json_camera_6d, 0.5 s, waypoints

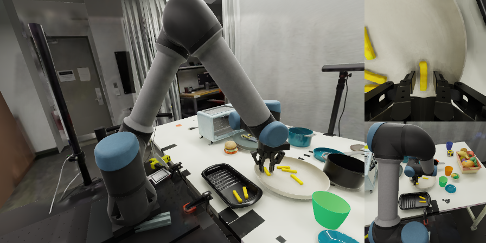R 377 208 660, 13 95 30, -98 8 16, 30. Camera 478, -14 -94 -30
{"arm": {"position": [0.377, 0.208, 0.660], "rotation": [-0.131, 0.314, -0.940, -0.983, 0.081, 0.164], "gripper": 0.030}}

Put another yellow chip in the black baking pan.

{"arm": {"position": [0.378, 0.208, 0.661], "rotation": [-0.131, 0.316, -0.940, -0.982, 0.089, 0.167], "gripper": 0.000}}
